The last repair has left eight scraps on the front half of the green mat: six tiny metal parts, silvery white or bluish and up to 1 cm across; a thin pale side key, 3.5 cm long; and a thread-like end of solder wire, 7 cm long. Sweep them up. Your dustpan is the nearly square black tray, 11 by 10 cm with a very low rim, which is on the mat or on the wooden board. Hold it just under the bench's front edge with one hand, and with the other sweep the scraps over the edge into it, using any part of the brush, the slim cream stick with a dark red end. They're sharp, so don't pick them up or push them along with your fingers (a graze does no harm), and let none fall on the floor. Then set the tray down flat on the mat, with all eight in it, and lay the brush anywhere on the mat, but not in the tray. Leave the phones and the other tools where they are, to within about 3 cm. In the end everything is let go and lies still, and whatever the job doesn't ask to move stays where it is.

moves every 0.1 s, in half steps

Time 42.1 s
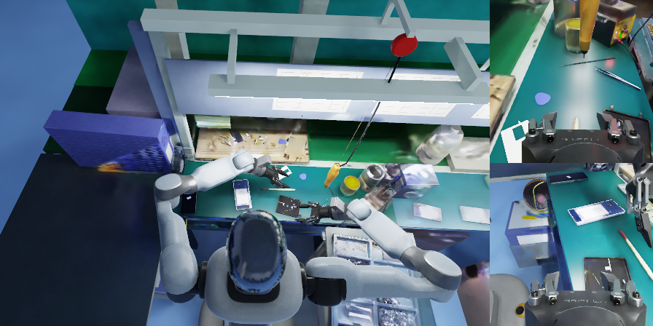C559 R564822373427565521526498596062e650730284 L561822413576566501502499400061e431751364

done
